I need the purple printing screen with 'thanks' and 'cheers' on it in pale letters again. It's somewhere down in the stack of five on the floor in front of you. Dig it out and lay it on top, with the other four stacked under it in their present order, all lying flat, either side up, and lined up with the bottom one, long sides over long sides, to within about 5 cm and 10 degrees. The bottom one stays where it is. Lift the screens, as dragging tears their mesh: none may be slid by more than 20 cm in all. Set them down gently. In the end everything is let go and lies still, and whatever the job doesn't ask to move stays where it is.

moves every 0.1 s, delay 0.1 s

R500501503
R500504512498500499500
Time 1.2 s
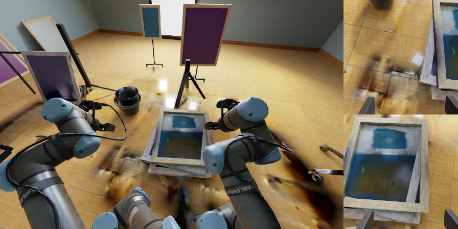C546 R559639359498588548600501502087 L416644358502589546600498500088

R500509526496501499500
R500515541494501499500
R502522553493502499500
R505532563491502498500
R510543571490502498500
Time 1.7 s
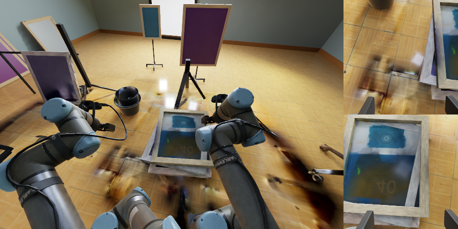C546 R559646374501591541600499500087 L416644358502589546600498500088

R515556576488502499500
R521569578488502500500
R527582577487502500500
R533593572488502501500
R537601564488503501500
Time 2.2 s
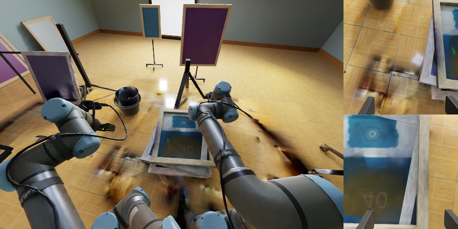C546 R566675408504597524600497498087 L416644358502589546600498500088

R539606554488503502500
R539607544489503502500
R538603533490502503500
R535594522492502502500
R530580514493501502500
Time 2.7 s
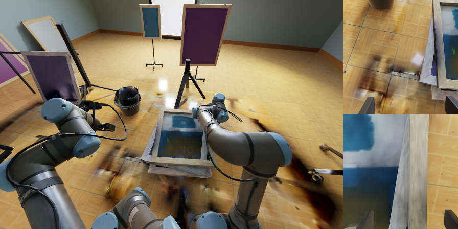C546 R582722429502600506600499494087 L416644358502589546600498500088

R523562508495501502500
R514538505497501502500
R506517503
R502504502
hold
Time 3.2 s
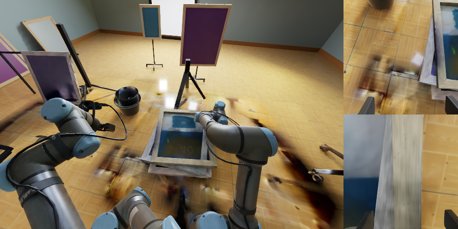C546 R589742432500600500600500493087 L416644358502589546600498500088

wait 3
L500500502
L498502509499500499500
L497505519497501498500
L495508531495501497500
L497513542493501497500
L499520553492501497500
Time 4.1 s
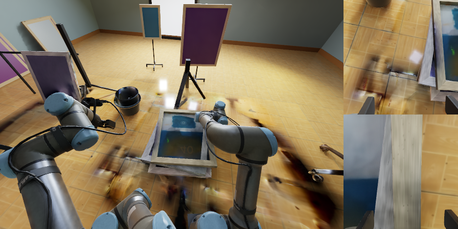C546 R589742432500600500600500493087 L415646365505590542600495499088

L505529562491501497500
L511539570490502497500
L520549576489502498500
L530560580488502499500
L541571580488502501500
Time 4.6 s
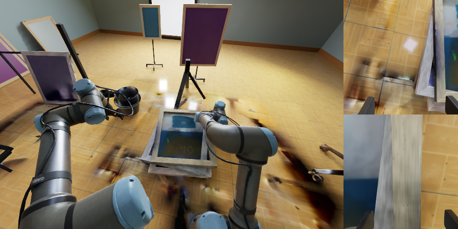C546 R589742432500600500600500493087 L418662395510595528600490498088

L551582577488502502500
L560590570489502503500
L568595561490502503500
L572597551491502504500
L572596539492502505500
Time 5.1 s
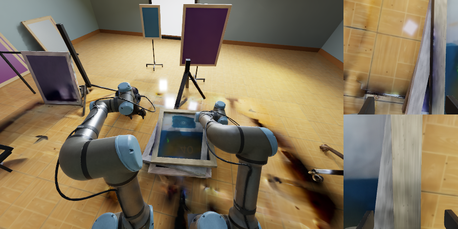C546 R589742432500600500600500493087 L442700428508599511600493496088

L568591528493502505500
L562582518494502505500
L552570511495501504500
L540553506497501503500
L525534502
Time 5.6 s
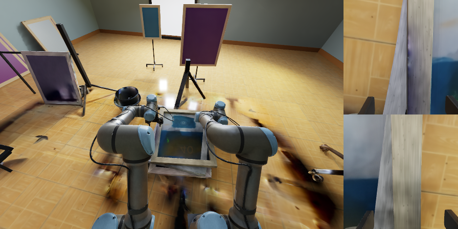C546 R589742432500600500600500493087 L469736439501600501600499494088

L511515501
L503504500
hold
hold
hold
R500506500500500500484 L500507500499500501485
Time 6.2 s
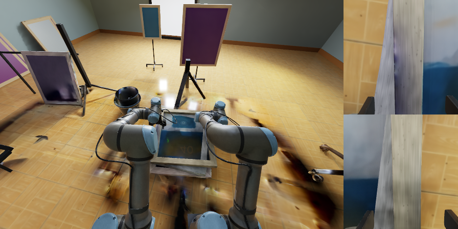C546 R589742433500600500600500493087 L474742440501600500600499494088

R500511499500500499484 L500513500499500501485
R499516499500500499485 L500518500499500501485
R499517498 L501517500
R498517499 L501517499
R499515499 L501516500
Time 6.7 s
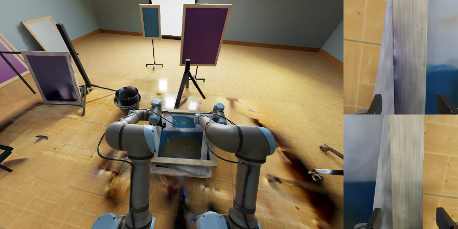C546 R589747433500600500600500493071 L474748440500600499600500494072

R499514499 L500515500
R499513499 L500513500
R499510498 L500509499
R499507498499500500491 L500507499500500500491
R499505499499500500491 L500506499500500500491
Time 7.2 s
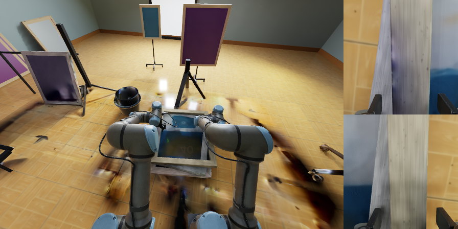C546 R589753433500600500600500493071 L474753440500600499600500494072

R499504499499500500483 L500504500500500500483
R499501500500500500491 L500502500500500500491
R499499500500500500481 L500500500500500500482
R499499500500500500489 L500500500500500500489
R499498499500500500477 L500499500500500500477
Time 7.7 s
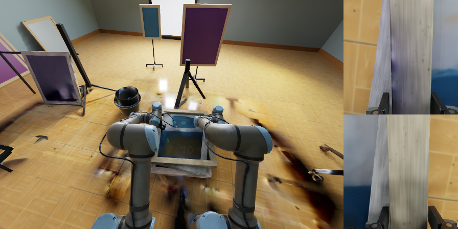C546 R589754432500600500600500492050 L474754440500600500600500494050

R499497499500500500484 L499498500500500500485
R499496500500500500460 L500496500500500500460
R500494500500500500460 L500495500500500500460
R500489501500500500460 L500489500500500500460
R500483502 L500484501
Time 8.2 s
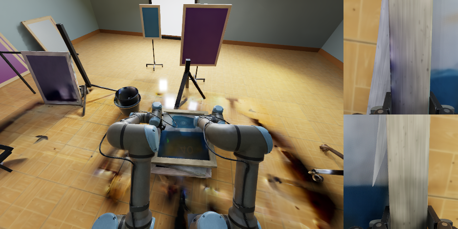C546 R589753432500600499600500492046 L474753439500600499600500494046

R500480502 L500480502
R500480502 L500480502
R500486502 L500486502
R500491502 L500491502
R500496502 L500496501
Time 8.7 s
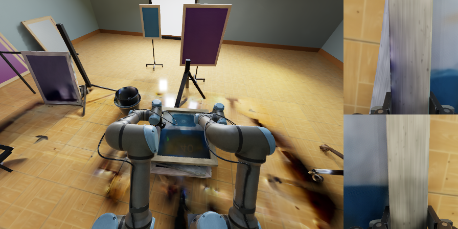C546 R589747432500600499600500492046 L474747439500600499600500494046

R500497502 L500496501
R500497502 L500497501
R500497502 L500497501
R500498502 L500498501
hold
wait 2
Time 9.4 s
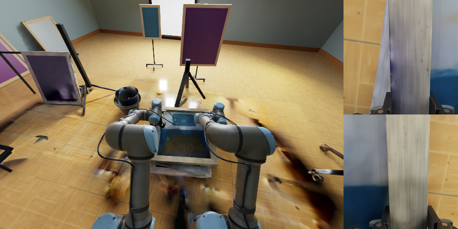C546 R589746432500600499600500492046 L474747440500600499600500494046

hold
R505500497 L505500497
R510500494 L511500495
R515500492 L516500492
R516500491 L516500492
R516500491 L516500492
R516500490 L516500492
R516501490 L516501492
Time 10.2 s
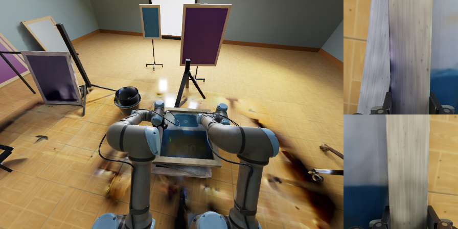C546 R595746430500600500600499492046 L480746437500600499600500494046

R515501490 L516501492
R515501491 L516500493
R516501491 L516500493
R516501490 L516500493
R516501489 L516500492
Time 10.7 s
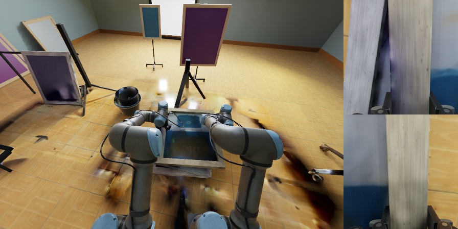C546 R602746427500600500600500492046 L487746434499600499600500494046

R515500490 L516500492
R515501490 L516500492
R515501490 L516500493
R515501490 L516500493
R515501490 L516500493
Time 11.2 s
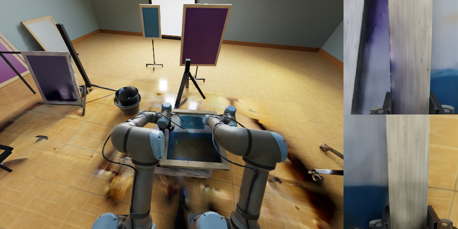C546 R609746423501600500600499492046 L493746431499600499600500493046

R515502490 L516500492
R515501489 L516500492
R515501489 L516500493
R516501489 L516500493
R515502490 L516500493
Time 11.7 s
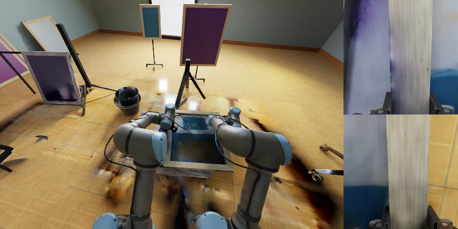C546 R615746420501600500600499492046 L500746428499600499600500493046

R515502490 L516500493500501500490
R515502490 L515500493
R515502490 L516500493
R515502489 L516500493
R515502489 L516500493
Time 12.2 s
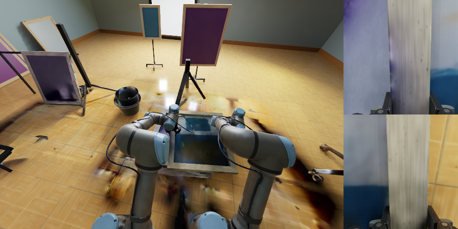C546 R622746417500600500600500492046 L507746425499600499600501493046

R515502489 L516501493
R516502490 L516501493
R516502490 L516501493
R516502490 L516501494
R515502489500501500490 L516501494
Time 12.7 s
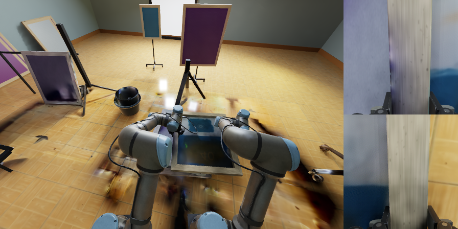C546 R629746414501600500600499492046 L514746422499600499600501492046

R515502489 L516501493
R515503490 L516501493
R515502490 L516502493
R516502490 L516502493
R515502490 L516502492
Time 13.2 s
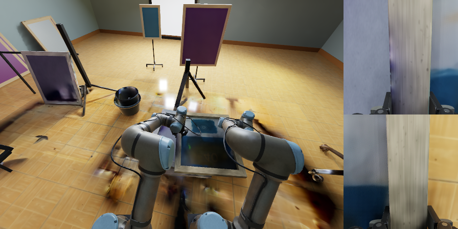C546 R636745411501600501600499491046 L520746419499600499600501492046

R515503490 L516502492
R515503490 L516502493
R515503490 L516502493
R515502490 L516502493
R515503489 L516502492
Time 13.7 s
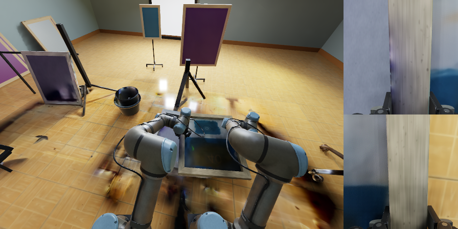C546 R642745408501600501600499491046 L527746416499600499600501492046

R515503489 L516502492
R515503490 L515502493
R515503490 L516502493
R515503490 L516502493
R515503489 L516502493
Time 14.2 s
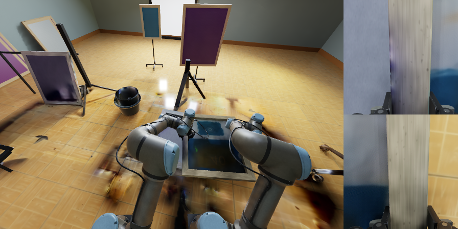C546 R649745404501600501600499491046 L534746413499600499600501492046

R514503490 L515502493
R515503489 L515502493
R515503490 L515502493
R515503489499501501490 L516502493
R515503489 L516502493500501500490
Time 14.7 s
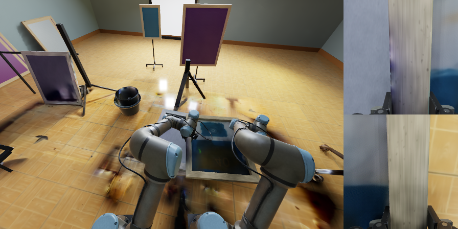C546 R656745401501600501600499491046 L541746410499600499600501492046

R515503489 L516502493
R515503490 L516502492
R515503491 L515503492
R515503490 L515502492
R515502490 L515502492
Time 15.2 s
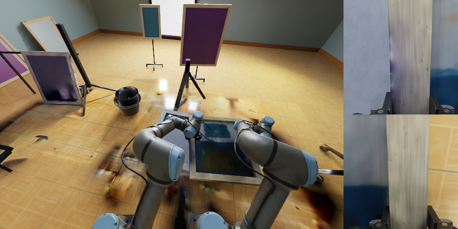C546 R662746398500600500600500491046 L547746407500600500600500491046

R515502490 L516502492
R515502490 L516503492
R515503490 L516503492
R515503490 L515503492
R515503490 L515502492
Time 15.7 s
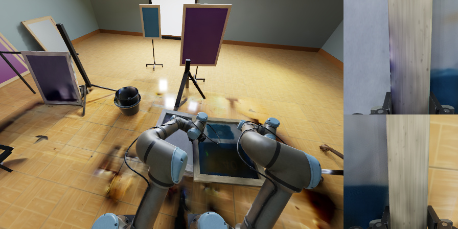C546 R669745395500600500600500491046 L554746404500600499600500491046

R515503490 L515502492
R515503489 L515502493
R515503490 L515503493
R515503490 L515502493
R515503490 L515502493
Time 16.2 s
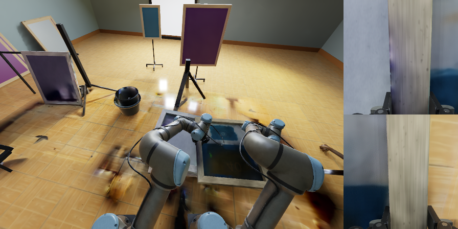C546 R676745392500600501600500491046 L561746401500600499600500491046

R515503489 L516502493
R515503489 L516502492
R515503489 L516503492
R515503489 L515502492
R514503489 L515502493
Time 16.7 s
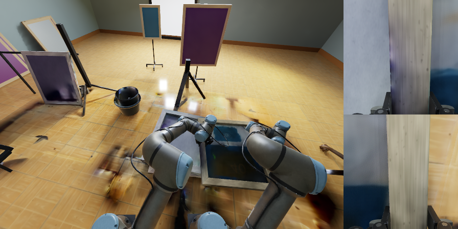C546 R683745388500600501600500491046 L568746398499600499600500491046

R514503489 L515502493
R515503490499501500490 L515502493
R515503490 L516503493
R515503490 L515502493
R515503489 L516502492
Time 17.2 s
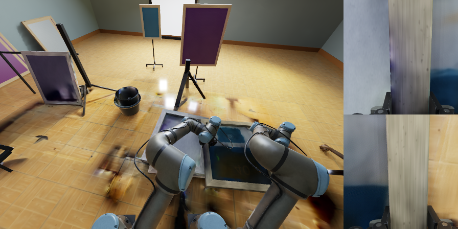C546 R689745385501600500599499490046 L574746395499600499600500491046

R515503489 L515502492
R515503489 L516503492
R514503490 L515503493500501500490
R514503489 L515502493
R514503490 L515502493
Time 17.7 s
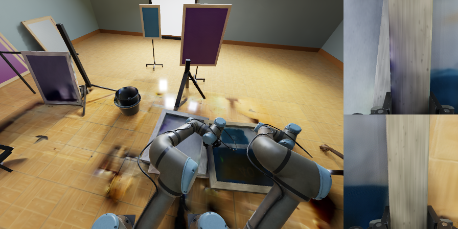C546 R696745382501600500599499490046 L581746392500600499600500491046

R515503490 L516502492
R515503490 L515503492
R515503489 L515503492
R515503489 L515503492
R515503489 L516503492
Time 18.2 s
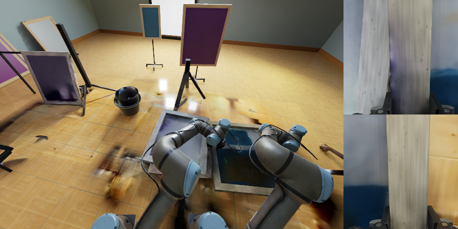C546 R703745379501600500599499490046 L588746389500600500600500490046

R514503490 L515503492
R514505490 L515504492
R514506490 L514505492
R514507489 L515506492
R514507489 L515506493
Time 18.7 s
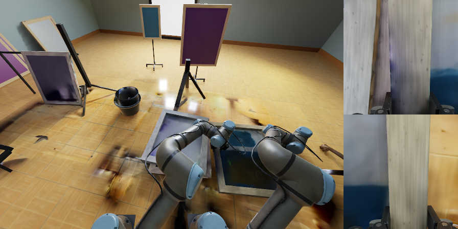C546 R710746376501600500599499490046 L594747386500600500600500490046

R514507489 L515506493
R513507491 L513506493
R511509491 L512508494
R510512492 L511512495
R510514491 L511514495
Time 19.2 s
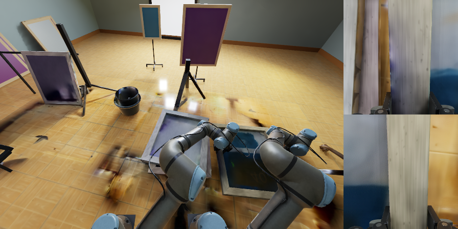C546 R715748373501600500599499490046 L600748384500600500600500490046

R510515492 L511514494
R511515492 L511514494
R508511494 L508511496
R505513495 L506512497
R503515495 L504514498
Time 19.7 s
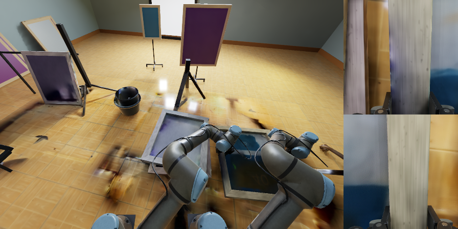C546 R720753371501600500599499490046 L605753382499600499600500490046

R505519495500501500490 L506518498
R505519495 L506518497
R505519495 L506518497
R504519495 L505518497
R503519496 L504518498
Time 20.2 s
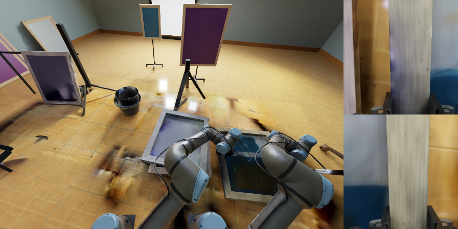C546 R722759370501600500599499489046 L607760381499600499600501490046

R501519497 L503518499
R501519497 L502519499
R500520497 L502519499
R500521496 L501520498
R500520497 L501520499
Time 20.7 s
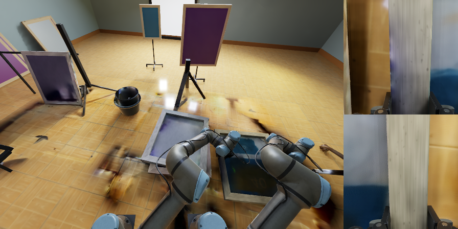C546 R723766370501600501599499489046 L608767381499600499600500490046

R499520496 L501519499
R499515497 L501514499
R499513497 L501513499
R499514497 L500513499
R499516497 L500515499
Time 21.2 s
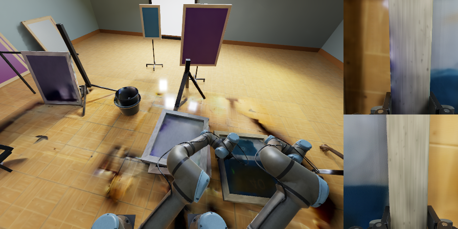C546 R723772370501600501599499489046 L608773381499600499600500490046

R499515497 L500513499
R499513497 L500512499
R499512497 L500511499
R499511497 L501511499
R499511497 L501510499
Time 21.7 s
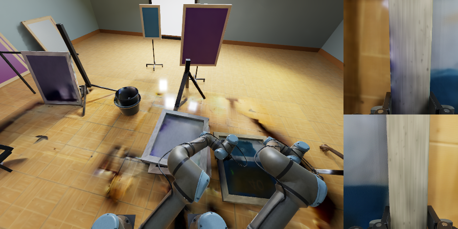C546 R723777369501600500599499489046 L608777381500600499600500490046

R499510497 L500510499
R499510497 L500508499
R499509498 L501508500
R499509498 L500508500
R499507498 L501507500
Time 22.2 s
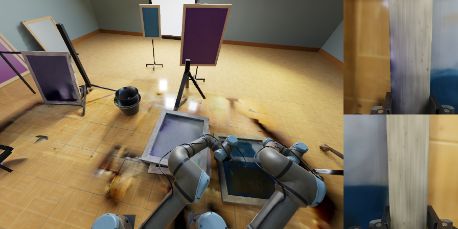C546 R723780369501600500599499489046 L608780381499600499600501490046

R499507497 L500506499
R499507497 L500506499
R499507497 L500506499
R499506498 L500506499
R499506498 L500505499
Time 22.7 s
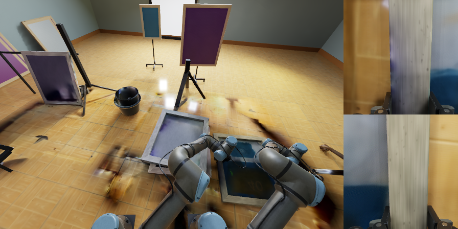C546 R723781369501600500599499489046 L608782381499600499600500490046

R499506498 L500505499
R499507498 L500506499
R499506498 L501506500
R499506498 L501506500
R499506498 L500505500
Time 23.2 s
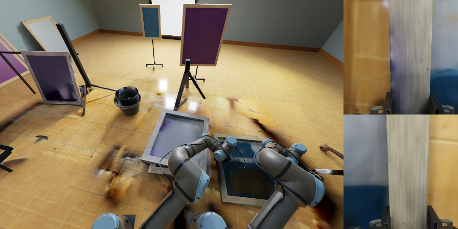C546 R723782369501600500599499489046 L608783381499600499600500490046

R498507497 L500505499
R498506498 L500505499
R499505498 L500504499
R499505497 L500504499
R499504497 L500503499
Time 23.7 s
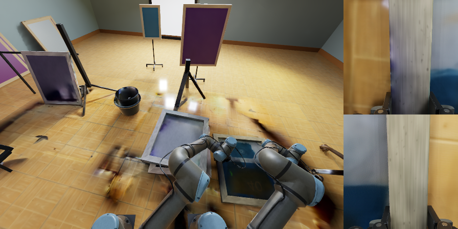C546 R723783369501600500599499489046 L608784381499600499600500490046

R499503498 L501503499
R499502498 L501502500
R499501499
hold
hold
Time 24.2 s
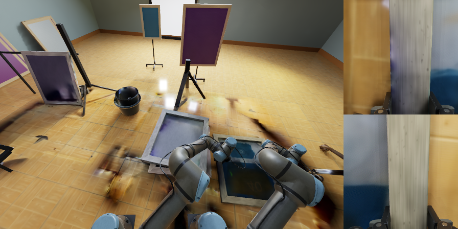C546 R723784369501600500599499489046 L608785381499600499600501490046

R499500500499500501540 L500500500500501500540
R499500500499500501540 L500500500500501500540
R499500500500500501540 L500500500500500500540
R499500501500500500533 L500500499500500500533
R499500500500500500521 L500500499500500500521
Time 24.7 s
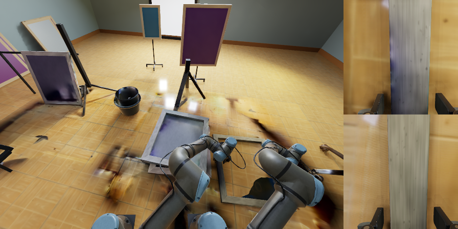C546 R723784369500600500599500489072 L608785381499600499599501490074

R501499500500500500510 L500500499500501500508
R500493500 L500493500
R500487500 L500487500
R500482499 L500482500
R501482499 L500483500
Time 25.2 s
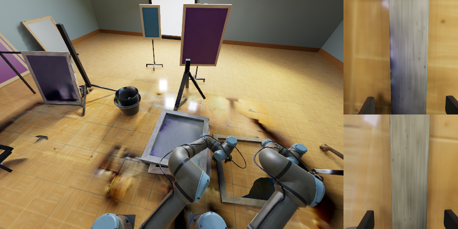C546 R723782369500600500599500489087 L608782381499600499599501490088

R501482499 L499483500
R500483499 L499483499
R500482499 L499482499
R500483499 L500484500
R500483499 L500484500
